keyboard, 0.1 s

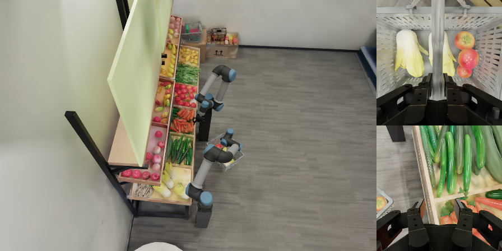R 112 2216 1521, -29 89 -36, -94 -20 27, 47. L 459 2403 1378, 0 100 0, -57 0 82, 17. Camera 2679, 1 83 57, 100 -1 0

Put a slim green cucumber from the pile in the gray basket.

R> a13 f15 s6 x1 L> x17
